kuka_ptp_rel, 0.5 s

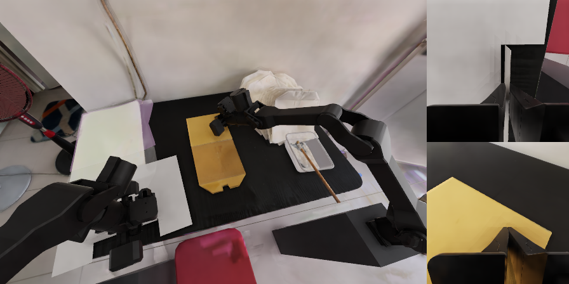R joints 34 147 108 3 -2 -2, 547 -10 15, 65 49 -57, 60 -80 0, 0. L joints -23 77 43 -56 3 62, 179 306 46, -2 -5 -100, -99 -10 2, 0. Camera 84 117 530, 54 -13 -83, -23 -97 1

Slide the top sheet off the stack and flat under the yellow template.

L: PTP_REL {A1 -2.64, A2 -3.04, A3 -2.27, A4 -0.66, A5 -0.01, A6 -2.64}
